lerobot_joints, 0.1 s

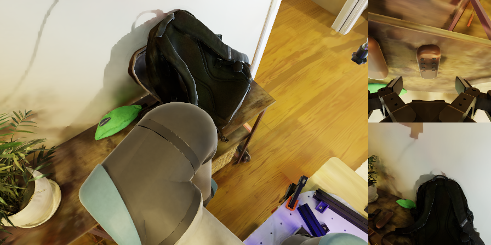R joints -164 -31 127 -230 -93 182, 513 270 369, 69 15 -71, -21 98 0, 85. Camera 191 240 1226, 38 -31 -87, -63 -78 0
{"j1.pos": -164.5, "j2.pos": -31.4, "j3.pos": 127.2, "j4.pos": -230.2, "j5.pos": -92.5, "j6.pos": 182.4, "grip.pos": 100}

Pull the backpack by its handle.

{"j1.pos": -164.4, "j2.pos": -31.6, "j3.pos": 127.3, "j4.pos": -230.4, "j5.pos": -92.5, "j6.pos": 182.4, "grip.pos": 100}
